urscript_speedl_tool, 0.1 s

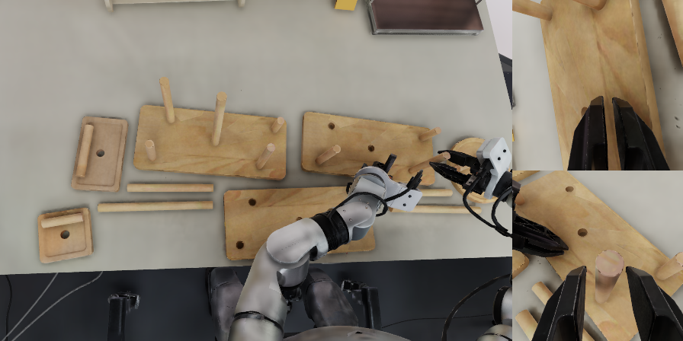R 463 602 202, -59 58 56, 69 1 72, 28. L 374 676 205, 52 66 54, -20 71 -68, 5. Camera 704, 15 95 26, 99 -16 0

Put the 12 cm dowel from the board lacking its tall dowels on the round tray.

speedl(in_tool([-0.002, 0.002, 0.003, 0.00, 0.00, 0.00]), a=5) # right
rq_move(255) # right
speedl(in_tool([-0.007, 0.008, 0.002, -0.03, -0.01, -0.03]), a=5) # left
rq_move(241) # left
